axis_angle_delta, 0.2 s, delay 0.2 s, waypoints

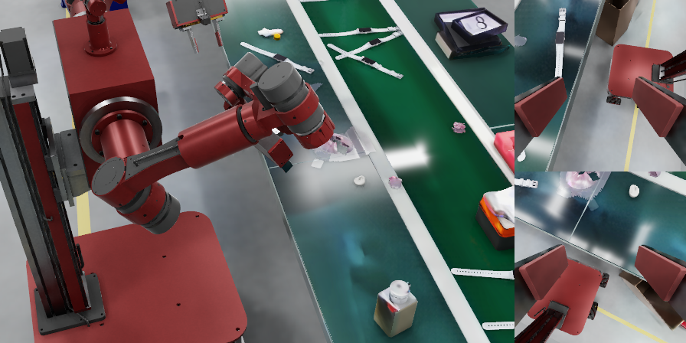R 379 -202 134, 45 17 -88, 35 -94 0, 73. L 352 323 128, 10 -56 -82, -99 -17 0, 70. Base. Head 9 41. Camera -49 -1380 1260, 22 69 -68, 95 -31 0

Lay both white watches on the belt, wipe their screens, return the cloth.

right position: 0.0 0.0 0.0; rotation: -0.54 0.19 0.82 0.1; gripper: 7.2
left position: 0.0 0.0 0.0; rotation: 0.14 0.56 0.82 0.2; gripper: 7.0
base: 1.7 -1.1 0.1
head: -0.1 -0.2
